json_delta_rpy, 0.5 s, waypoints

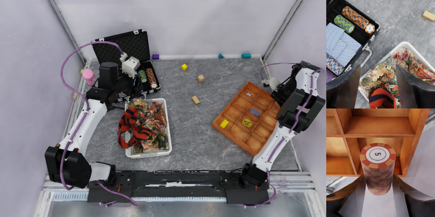R 353 -551 76, -1 1 -100, 75 -66 -2, 39. L 369 179 248, 71 -49 -52, -57 -82 0, 52. Camera -155 38 960, 49 3 -87, 1 -100 -2

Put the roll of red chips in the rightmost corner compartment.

{"right": {"position": {"x": -1.9, "y": -0.1, "z": -44.5}, "rotation": {"roll": -0.1, "pitch": -0.6, "yaw": -0.3}, "grip": 0.24}, "left": {"grip": 0.63}}
